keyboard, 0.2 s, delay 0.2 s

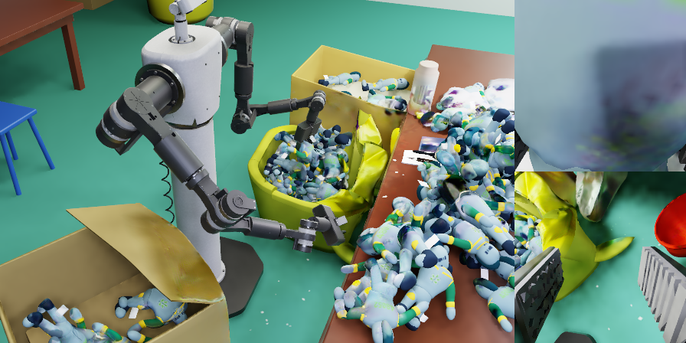R 304 1277 1506, 49 59 64, 37 53 -76, 46. L 211 1321 2140, -23 97 7, -65 -9 -76, 62. Camera 1767, 0 56 83, 100 0 0

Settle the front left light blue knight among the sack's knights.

R> x2 L> d1 r6 s8 i5 q6 l2 x40
